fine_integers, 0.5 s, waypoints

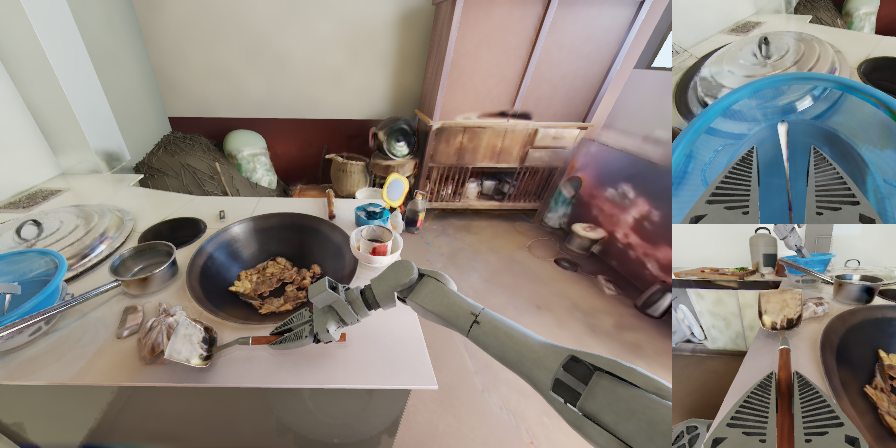R 436 159 38, -9 86 -50, 100 10 0, 21. L 504 852 103, 62 34 -71, 42 -90 -7, 66. Base. Camera 47 23 621, 84 0 -55, 0 -100 2
43566,15924,3778,-14895,-16444,-8628,2072,50433,85243,10302,-26517,-5511,-10693,6649,0,0,0

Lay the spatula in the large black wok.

51042,12380,7338,-19166,-15203,-9216,0,48435,81093,20258,-26873,-4634,-9833,6771,0,0,11
